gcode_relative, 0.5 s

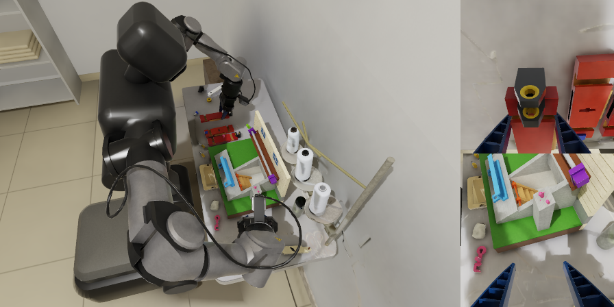R 289 -322 193, 18 68 -72, 98 -21 4, 52. L 302 323 52, -26 0 -97, -1 -100 0, 42. Camera 115 -677 1085, 14 58 -80, 97 -23 0

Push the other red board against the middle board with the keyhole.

T1 G91 G1 X0.0 Y0.0 Z0.0 A0.0 B0.0 C0.0 S53.0
T2 G91 G1 X3.8 Y-6.4 Z-16.9 A0.1 B0.2 C2.1 S0.0
